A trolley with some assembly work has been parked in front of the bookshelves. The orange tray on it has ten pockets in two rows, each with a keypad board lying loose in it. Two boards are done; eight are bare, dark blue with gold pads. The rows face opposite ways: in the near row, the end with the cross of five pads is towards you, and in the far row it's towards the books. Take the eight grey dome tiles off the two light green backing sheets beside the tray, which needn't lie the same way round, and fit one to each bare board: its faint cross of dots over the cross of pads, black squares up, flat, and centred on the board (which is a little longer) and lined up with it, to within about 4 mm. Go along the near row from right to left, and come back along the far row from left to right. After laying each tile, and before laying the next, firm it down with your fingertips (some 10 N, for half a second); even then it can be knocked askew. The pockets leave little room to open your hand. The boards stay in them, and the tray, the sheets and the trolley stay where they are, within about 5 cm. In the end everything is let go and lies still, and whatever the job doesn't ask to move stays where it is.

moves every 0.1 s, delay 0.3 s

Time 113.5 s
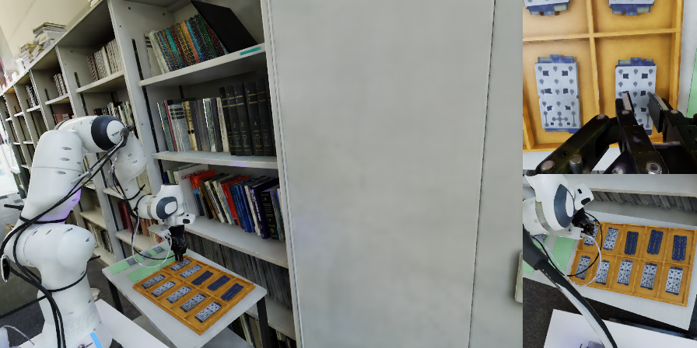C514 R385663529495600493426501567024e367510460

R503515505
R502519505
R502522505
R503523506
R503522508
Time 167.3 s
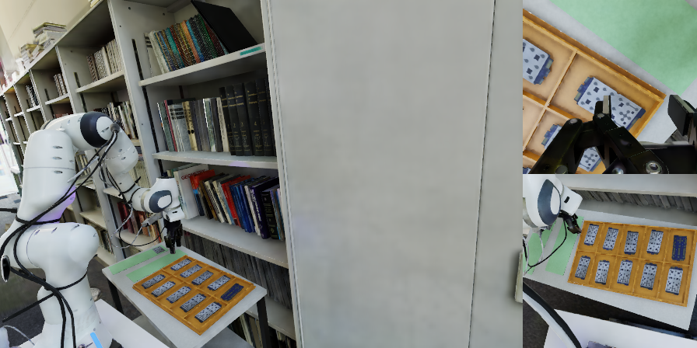C514 R379655539493600501516500599060e359508458

R463512541499520501500
R463512541499520502500
R463512541499520502500
R463512541499520502500
R462514541499520501500
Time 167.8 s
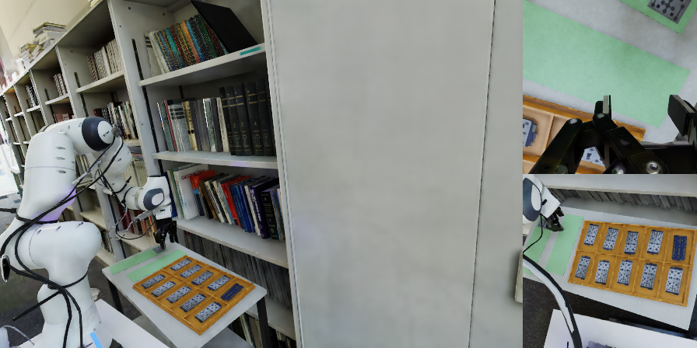C514 R367655550494600503535500593060e354511463

R461516541499520501500
R462522539499520501500
R466526536499519502500
R473526530499515502500
R479528525499513502500
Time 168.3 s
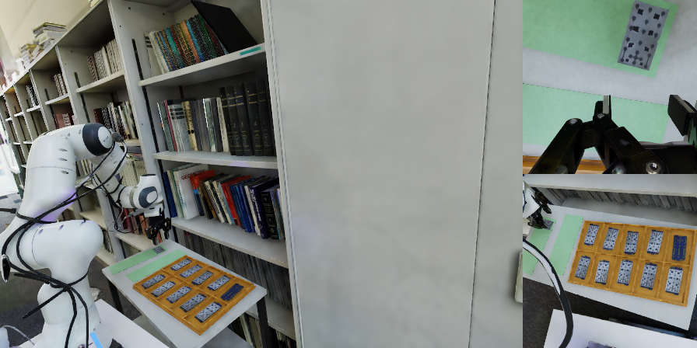C514 R354655564495600505557499582060e347516469

R483528520499512501500
R485527517499512501500
R486526515499510501500
R487523513500508501500
R489521511500506502500
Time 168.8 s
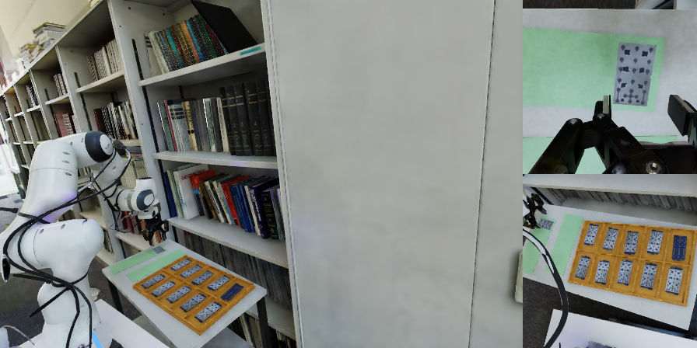C514 R347660571495600505569500573060e343523474

R490521509500505502500
R491520509500504502500
R492520508501503501500
R492519508501503501500
R491518508501503501500
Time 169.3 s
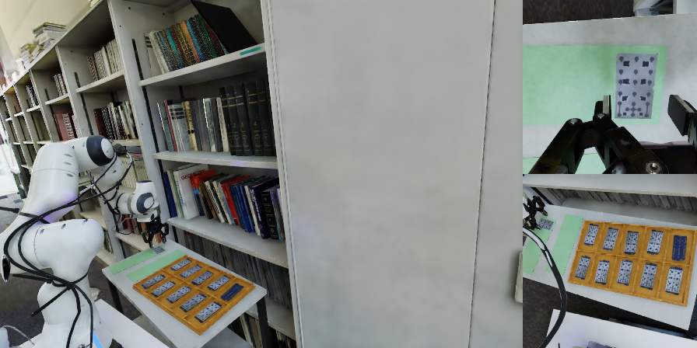C514 R345664573495600505573500568060e342526477

R491517509501503501500
R491515509501503501500
R491514509502503502500
R491513508502503502500
R491512508502503502500
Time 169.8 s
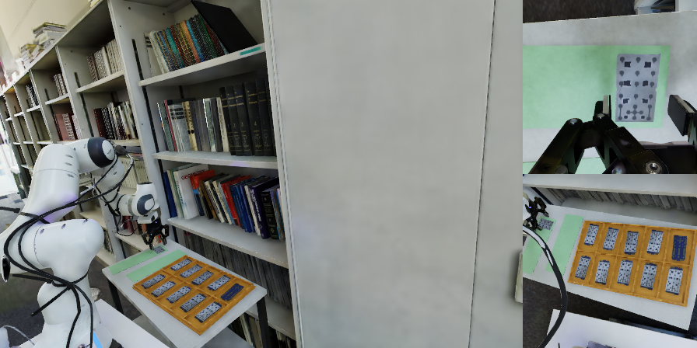C514 R345667573496600504574501568060e341528478

R492512508502502501500
R493512508
R495509506
R498505504
R501501502
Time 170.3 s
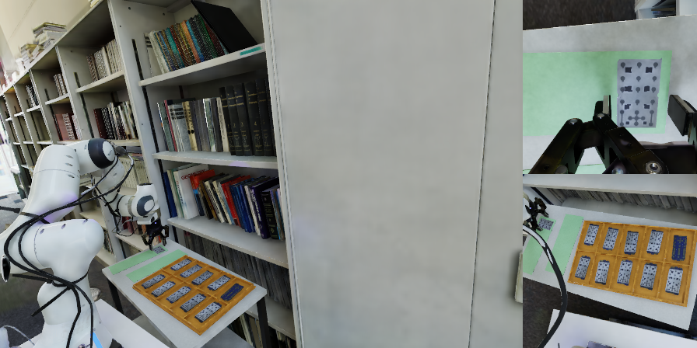C514 R344668573495600504575501566060e341529479

R502498501
R502497499
R501498498
R500498498
R499498498
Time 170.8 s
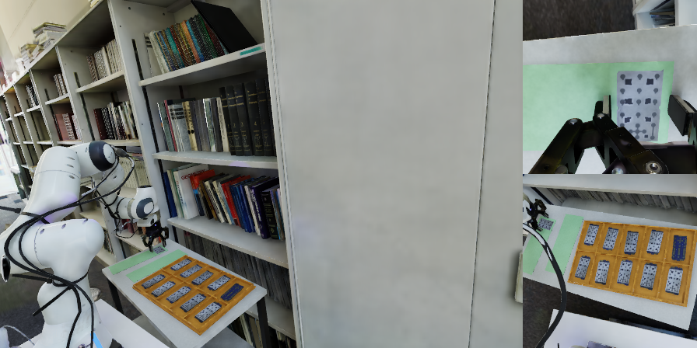C514 R343670575495600506575500566060e340531480

R499498498
R499499498
R500499498
R500498498
R500498498
R500499498
R500499498
R500499498
R500499498
R500499498
R500499497
R500499497
R500500498
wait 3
R500500500499500500471
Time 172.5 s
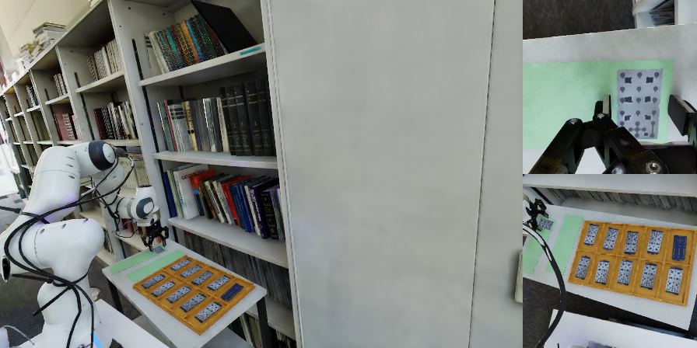C514 R343670575495600506575500566060e340531480

R500500500499500500471
R500500500499500500473
R500500500499500500484
R500500500499500500488
R500500501500500500488
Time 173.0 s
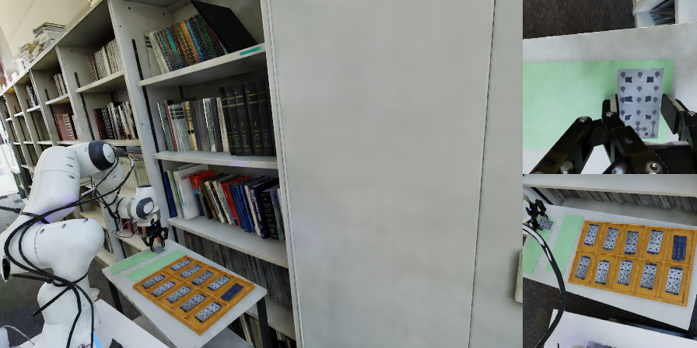C514 R343670575495600506575500566045e340531480

R500500501500500500488
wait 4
R500490501
R500479501
R505472497500496500490
R509467492500491500490
R518472482500486500490
R526477473500484500490
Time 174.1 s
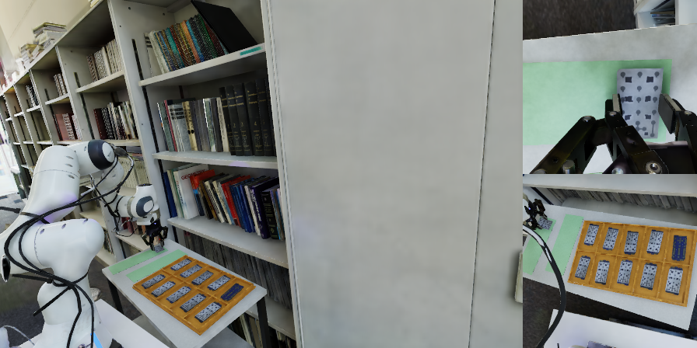C514 R343667575494600505575501566042e340529479

R533486465500484500490
R535491461500483500490
R534495460500483500490
R533496461501483500490
R532497463502483500490
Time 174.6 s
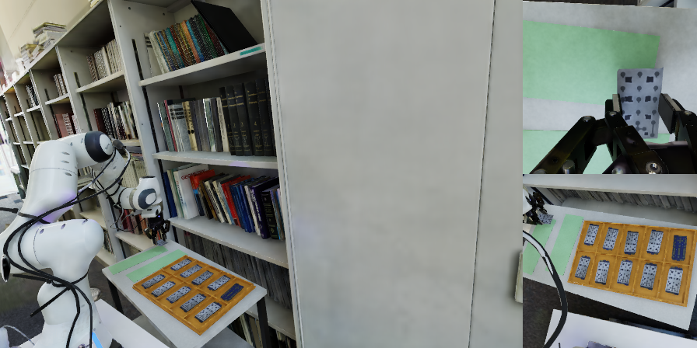C514 R351659570493600504564501577042e344522474

R532497464503482500490
R533498465503482499490
R533497466504482499490
R533497466504482499490
R533497466504483499490
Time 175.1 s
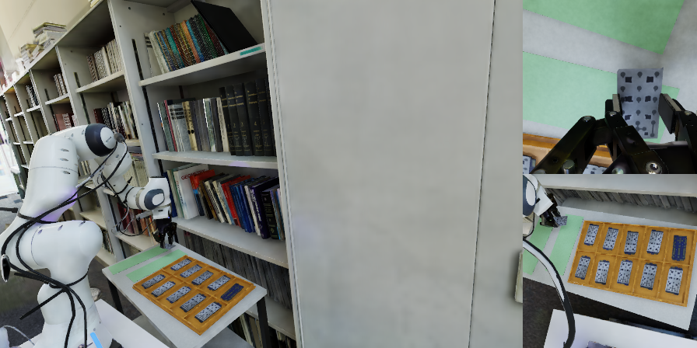C514 R364658557492600500548504588042e351516469

R533497466503483499490
R533497467503483499490
R533497468504482499490
R533497468504482499490
R534498468504482498490
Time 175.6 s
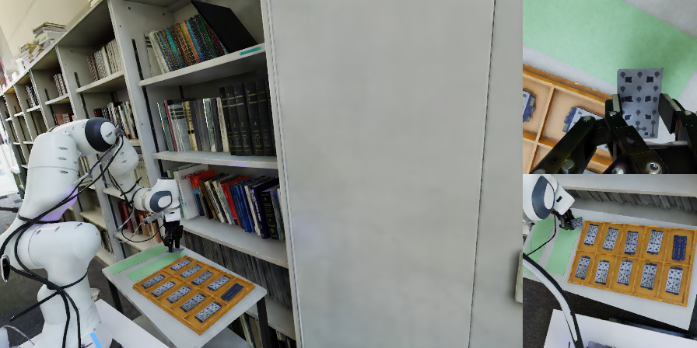C514 R377658544491600498529504596042e357512464

R534498468504482498490
R534498468504483498490
R534497468503483498490
R534497468503483498490
R534497469503482498490
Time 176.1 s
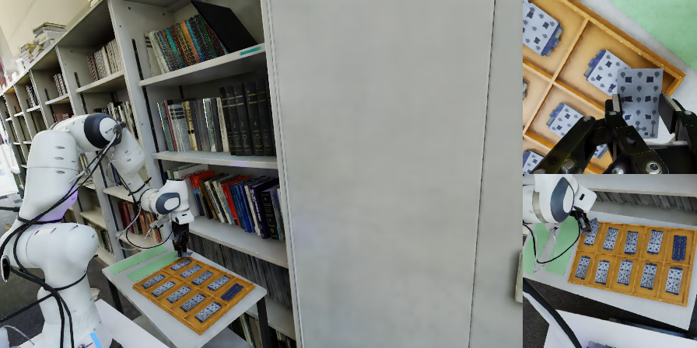C514 R390658532490599497509504600042e363509459

R534497469504482498490
R534498469503482498490
R535498469503482498490
R535498469503482498490
R535498469503482498490
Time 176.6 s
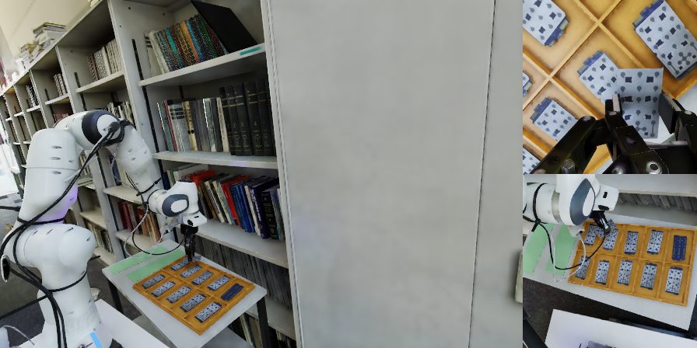C514 R403658520490599496489503599042e368507455

R535498469503483498490
R536498468503483498490
R536497468503482497490
R537497468502482497490
R537497468502482497490
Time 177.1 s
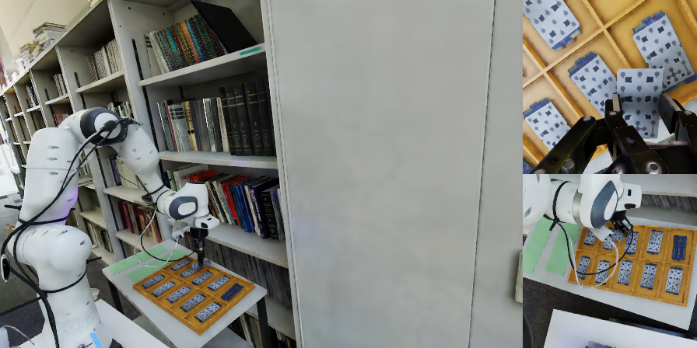C514 R416658508490599495469502595042e373506451

R537498468502482497490
R536498468502482498490
R536498467502482498490
R537499467501482498490
R537500468501483498490
